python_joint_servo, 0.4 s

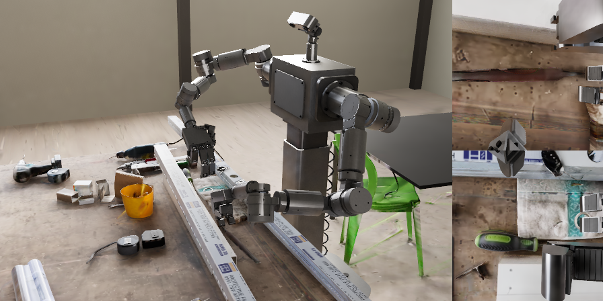R joints -21 50 7 -88 -43 -44 107, 348 -202 89, -26 -20 -95, -50 -81 31, 92, tips -59 -43 148, -88 -147 147, -64 -168 144, -6 -90 63. L joints -111 -61 -80 83 -92 -86 -104, 376 247 44, -29 32 -90, 50 -75 -43, 95, tips -59 63 141, -79 166 130, -63 202 126, -11 105 33. Camera 943 1678 861, -32 -88 -34, -94 34 0
right.servo_j([-0.360, 0.875, 0.118, -1.540, -0.751, -0.776, 1.871])
right.gripper.move(0.092)
right.move_thumb(-0.059, -0.043, 0.148)
right.move_index(-0.088, -0.147, 0.147)
right.move_middle(-0.064, -0.168, 0.144)
right.move_ring(-0.006, -0.090, 0.063)
left.servo_j([-1.929, -1.073, -1.405, 1.448, -1.600, -1.500, -1.813])
left.gripper.move(0.095)
left.move_thumb(-0.059, 0.063, 0.141)
left.move_index(-0.079, 0.166, 0.130)
left.move_middle(-0.063, 0.202, 0.126)
left.move_ring(-0.011, 0.105, 0.033)

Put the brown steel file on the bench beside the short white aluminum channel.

right.move_thumb(-0.059, -0.044, 0.148)
right.move_index(-0.087, -0.147, 0.147)
right.move_middle(-0.064, -0.167, 0.144)
left.servo_j([-1.914, -1.027, -1.431, 1.443, -1.638, -1.530, -1.796])
left.move_index(-0.079, 0.165, 0.130)
